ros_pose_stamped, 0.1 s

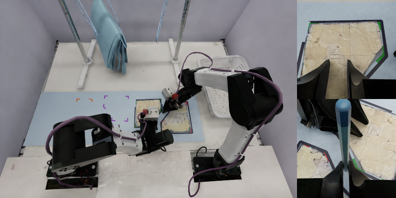R 244 -86 52, -39 80 -47, 90 43 -1, 7. L 235 -7 23, 96 4 -26, 4 -100 -3, 24. Camera -10 7 692, 44 -3 -90, -1 -100 3
right_pose: {position: {x: 0.2440, y: -0.0862, z: 0.0517}, orientation: {x: -0.459, y: -0.722, z: -0.271, w: 0.440}}
right_gripper: {position: 0.0069}
left_pose: {position: {x: 0.2349, y: -0.0073, z: 0.0229}, orientation: {x: -0.794, y: -0.006, z: -0.607, w: 0.022}}
left_gripper: {position: 0.0235}

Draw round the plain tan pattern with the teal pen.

right_pose: {position: {x: 0.2525, y: -0.0825, z: 0.0622}, orientation: {x: -0.456, y: -0.719, z: -0.283, w: 0.441}}
right_gripper: {position: 0.0000}
left_pose: {position: {x: 0.2367, y: -0.0151, z: 0.0415}, orientation: {x: -0.791, y: -0.027, z: -0.611, w: -0.004}}
left_gripper: {position: 0.0239}
